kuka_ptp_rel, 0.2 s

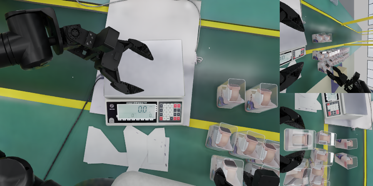R joints 95 -82 -64 -156 -98 31 -44, 254 -219 172, 45 19 -87, 38 -93 -1, 67. L joints 116 90 102 -128 60 12 -36, 369 143 290, 19 -84 -51, -97 -22 1, 92. Camera 177 69 1008, 18 10 -98, 49 -87 0

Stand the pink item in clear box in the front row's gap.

R: PTP_REL {A1 0.74, A2 0.34, A3 1.24, A4 2.01, A5 0.67, A6 -2.70, A7 -0.43}
R: GRIP(25.6)
L: GRIP(92.3)
